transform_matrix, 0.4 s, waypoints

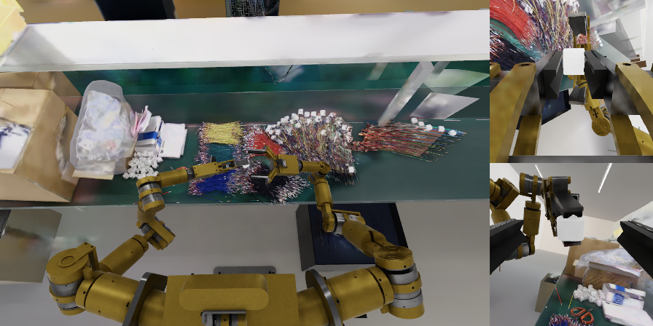R 460 -45 297, -11 92 37, 98 4 19, 91. L 455 -24 305, 39 -81 -43, -15 -52 84, 22. Camera -14 -48 1226, 46 2 -89, -1 -100 -2
right matrix: -0.162 0.980 -0.112 0.460 -0.388 0.041 0.921 -0.045 0.907 0.193 0.374 0.297; gripper: 0.091
left matrix: 0.910 -0.146 0.388 0.455 0.264 -0.519 -0.813 -0.024 0.321 0.842 -0.434 0.305; gripper: 0.022

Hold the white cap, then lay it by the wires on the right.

right matrix: -0.160 0.981 -0.112 0.460 -0.388 0.042 0.921 -0.045 0.908 0.191 0.374 0.297; gripper: 0.050
left gripper: 0.000
